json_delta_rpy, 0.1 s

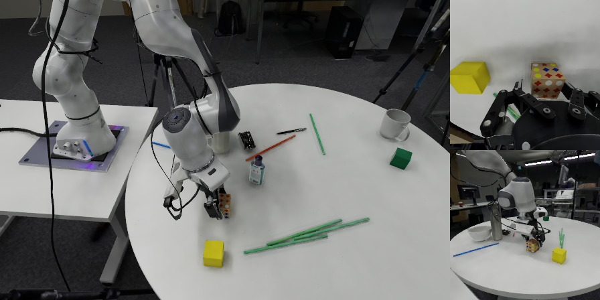R 505 -259 36, 29 -1 -96, 1 100 0, 79. Camera 554 -742 736, -6 72 -69, 100 8 0

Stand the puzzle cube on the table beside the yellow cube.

{"arm": {"grip": 0.89}}
